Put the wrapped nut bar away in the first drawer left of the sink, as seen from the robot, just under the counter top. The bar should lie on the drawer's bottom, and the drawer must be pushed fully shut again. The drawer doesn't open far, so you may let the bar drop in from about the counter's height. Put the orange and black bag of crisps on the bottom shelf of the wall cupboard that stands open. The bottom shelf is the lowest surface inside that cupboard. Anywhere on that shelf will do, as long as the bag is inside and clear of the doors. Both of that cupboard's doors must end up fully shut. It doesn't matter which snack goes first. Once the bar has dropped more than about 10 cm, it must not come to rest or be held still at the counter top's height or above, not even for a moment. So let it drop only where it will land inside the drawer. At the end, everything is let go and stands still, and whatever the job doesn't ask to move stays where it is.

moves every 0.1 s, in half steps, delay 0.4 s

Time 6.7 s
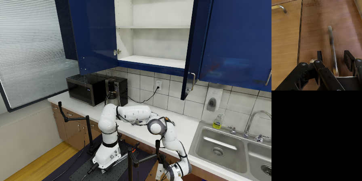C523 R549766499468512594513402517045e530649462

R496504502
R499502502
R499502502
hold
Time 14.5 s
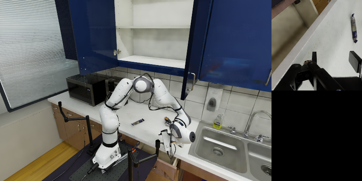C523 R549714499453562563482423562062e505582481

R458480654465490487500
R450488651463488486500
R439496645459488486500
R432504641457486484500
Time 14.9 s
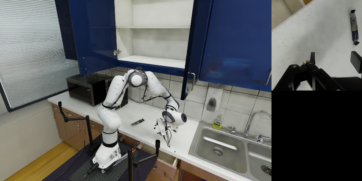C523 R544710524454573551473434570068e492574489

R424512635454486482500
R424518632452484481500
R424520635452484481500
R427526637452484481500
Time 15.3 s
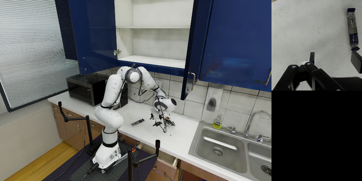C523 R535708547456584532462451578069e482571495

R432534641451484480500
R432544641448484480500
R460540602459492488500e501576603
R491536562472498495500e511562574
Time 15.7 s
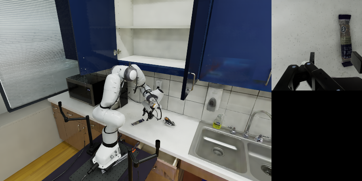C523 R519709567463593506448474582069e474571504

R519526525483504500500
R531516505489506502500
R526508501490506503500
R517504504493506503500
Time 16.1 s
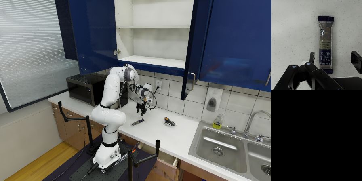C523 R506712585473595485439495579069e469577515

R510504507493504503500
R505506511
R503504510
R500502507
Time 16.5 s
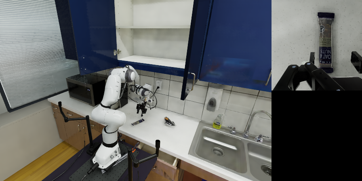C523 R508714585473594481439499579069e470580519

hold
hold
R497496498
R497496498
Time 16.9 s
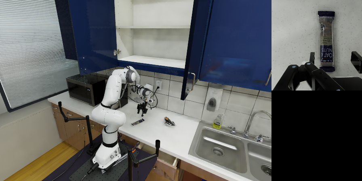C523 R509714586472594479441500580069e471582521

R497496498
R497496498
R497496498
R497496498
R497496498
R497496498
R497496498
R497496498
R498498496
R498498496
R498500496
R498500496
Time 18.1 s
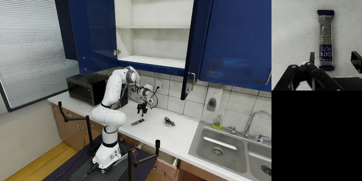C523 R509715587472594479440500580069e472583521

hold
hold
hold
hold
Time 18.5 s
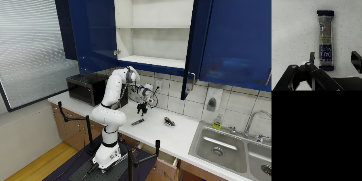C523 R509714587472594479440500580069e472582521

hold
R491534491
R480568483
R473598476
R468618475
R473610483
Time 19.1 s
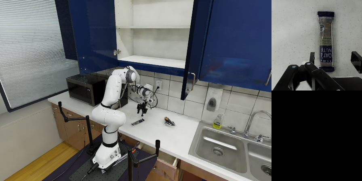C523 R508714586472594479440500580069e471582521

R479594492
R490562503
R499536512506502502500
R504520515508500503500
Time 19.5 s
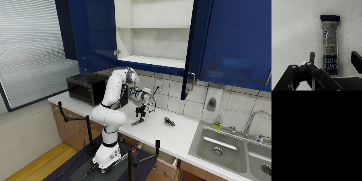C523 R504725581473594477440502580069e471584522

R504514515508500503500
R505512513506500502500
R504512512506500502500
R503512510
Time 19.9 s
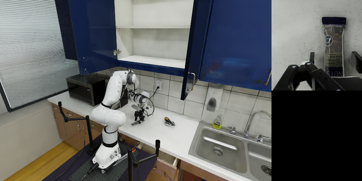C523 R502733579473593477440503580069e472587525

R504512505
R503510502
R504508501
R506504502
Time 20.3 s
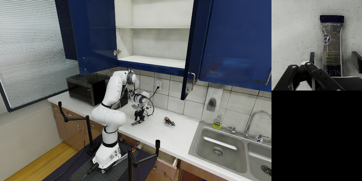C523 R502733581473594479441501580069e472587525

R505500503
R505498503
R505496503
hold
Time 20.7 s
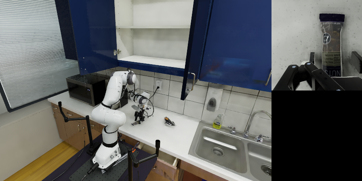C523 R502735581473594480440500580069e472587526

hold
hold
hold
hold
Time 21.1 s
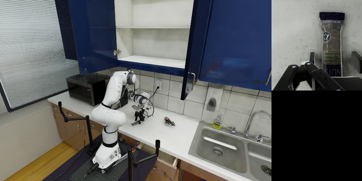C523 R502735581473594480440500580069e472588526

hold
R497500498499500502460
R498498499499500502460
R498498499499500502460
R498500499499500502460
R500500500500500500460
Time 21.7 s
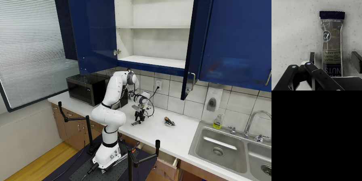C523 R502735581473594480440500580067e472588526

R500502500500500500465
R500502497500500500472
R500502497500500500472
R500502497500500500472
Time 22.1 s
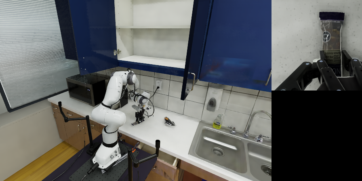C523 R502734581472594479440500580032e472588526

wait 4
R505454486
R512408476500502500490
R529394435500516500490
R543392398501528498490
R548416360501542498490
R545440339501550498490
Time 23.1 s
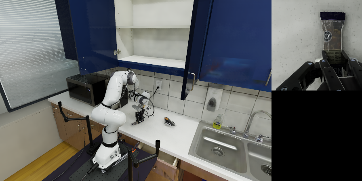C523 R503734581472594479441500581028e472587525

R541460335501556498490
R540472342502558497490
R539476351502560497490
R540476357503560495490
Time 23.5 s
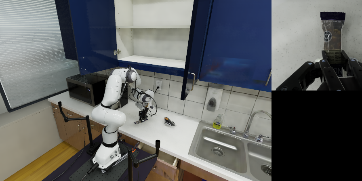C523 R512723568469593482451500587028e473579517

R542474358503560495490
R543474359503560495490
R544474362503560495490
R547474364503560495490
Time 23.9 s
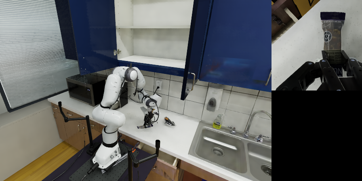C523 R520722546465593489472501596028e476574507

R549476365503560495490
R552476368503558495490
R553478369503558495490
R553480369503558495490
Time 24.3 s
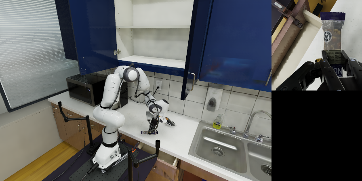C523 R530721520463593499504502600028e479570497

R554500389503550495490
R555520404503542495490
R552548444502526497490e563538505
R552572471498514499490e576556527
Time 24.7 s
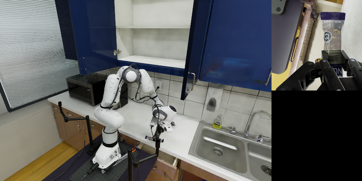C523 R539720497466593509532502595028e483569489

R546586493497506498490
R541590504
R530586506
R524578505
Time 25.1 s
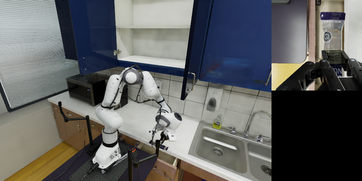C523 R544721483470593519551499586028e487570485

R522552503
R520528502
R522508503
R521498505
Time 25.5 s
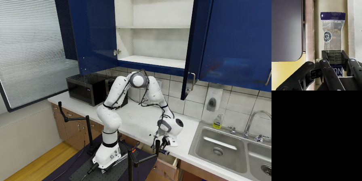C523 R548734481470593519553500585028e498579490

R518494505
R515494506
R511494505
R507494505
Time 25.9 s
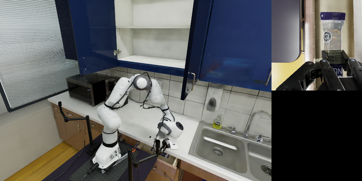C523 R548740481469593517552502585028e503584493

R502494504
R500494503
R498494503
R498494503
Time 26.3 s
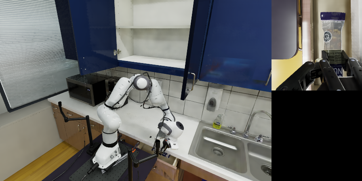C523 R550740481471594518553501585028e503584492

R498494503
R496496502
R494498501
R493500500
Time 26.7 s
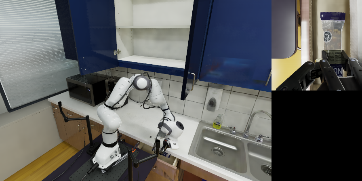C523 R551740482471594518553500585028e503583492

R494500498
R496500499500500503516
R498500499499500502516
R498500499499500502516
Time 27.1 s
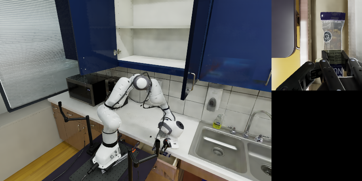C523 R551739482472594518553499585028e502583492

R498500499499500502509
hold
hold
hold
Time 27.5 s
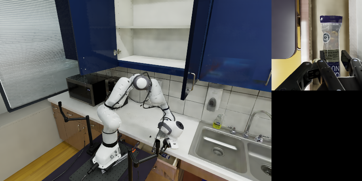C523 R551739482471594518553500585035e502583492

hold
hold
hold
hold
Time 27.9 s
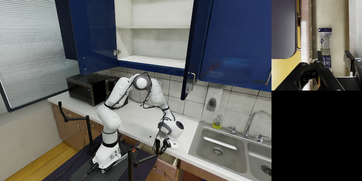C523 R551739482471594518553500585045e502583492

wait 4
R534474473512500494488
R567448447524500487488
R571440413538498478479
R566440390550498471489
R531464380555498468482
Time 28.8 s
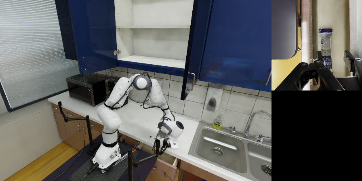C523 R550739482471594518553500585043e503583491

R504486383556498466492
R488506391554496465485
R484518398553496464492
R491550415553496464488
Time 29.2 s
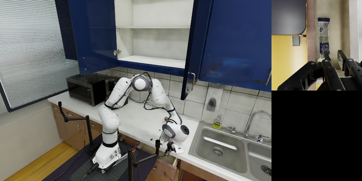C523 R558732469478592532553483583021e504581481

R501580430551496463495
R514616459547496465495
R522644483542496468500
R528660502540494472500
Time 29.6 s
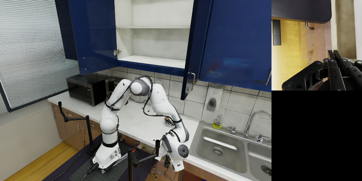C523 R554730451491582557549454574005e506582464

R531666512537494472500
R534666511537496472500
R531662508538498471500
R539636518531500473500
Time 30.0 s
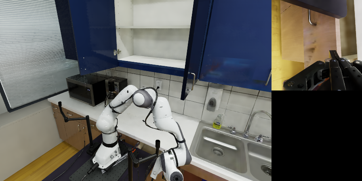C523 R552737444502568573541433562000e512592450

R545612527523502477500
R551576539513502482500
R552548544508500486500
R547528538503500490500e505532503
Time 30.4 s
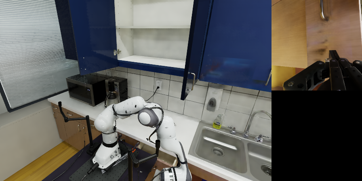C523 R553759447506551586532418547000e521616437

R536522525500502490500
R525522517497502493500
R518526513496504495500
R516528512495504497500
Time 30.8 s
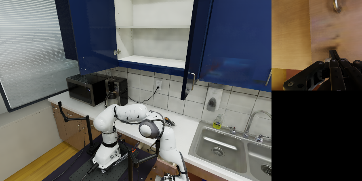C523 R558768452509543590528412540000e522629433

R518528513495504497500
R525528523495504497500
R532526537497504498500
R548526563497504498500
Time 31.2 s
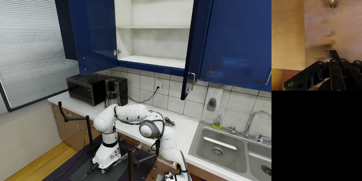C523 R560767455508542590525411539000e522630433

R564526587497506498500
R574526604497506498500
R578524614496504499500
R578524614496504499500
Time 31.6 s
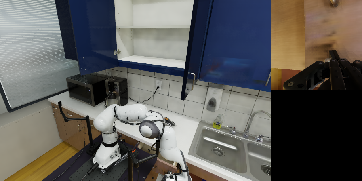C523 R561767456508542590525411539000e523630434

R576524610496504499500
R561524587496506499500
R547524565496506499500
R535524544498508499500
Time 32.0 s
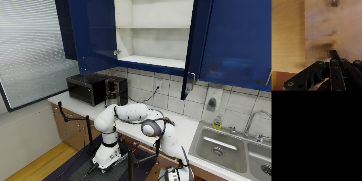C523 R568768466509541591524411538000e524630438

R527526531498508499500
R524526525498508499500
R525526527497508500500
R529528532497506500500
